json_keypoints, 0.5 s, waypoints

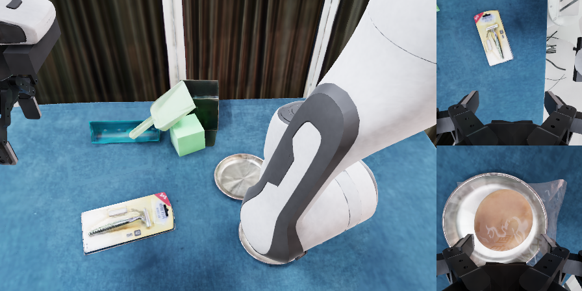R 316 -132 28, 0 0 -100, -85 -53 0, 85. L 321 254 312, -2 1 -100, -100 2 2, 85. Camera -48 2 669, 70 -4 -72, -4 -100 2
{"right": {"points": [315.6, -131.9, 147.6, 360.7, -104.4, 27.7, 271.7, -160.0, 27.4]}, "left": {"points": [324.0, 253.6, 432.4, 268.9, 255.5, 313.6, 373.8, 253.0, 311.2]}}

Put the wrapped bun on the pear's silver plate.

{"right": {"points": [319.0, -134.7, 147.9, 362.3, -106.5, 27.6, 274.6, -164.1, 28.3]}}
